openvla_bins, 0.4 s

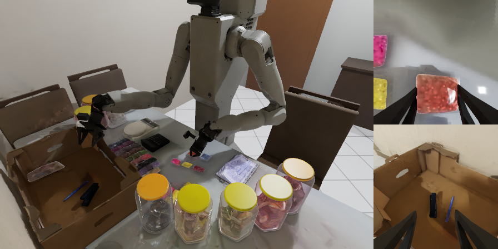R -449 83 922, -13 90 -42, -99 -9 13, 58. L 42 163 1196, -38 64 67, 43 -52 74, 57. Camera 828, 0 -83 -57

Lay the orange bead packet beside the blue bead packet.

128 128 128 128 128 128 168 128 123 125 127 127 128 208
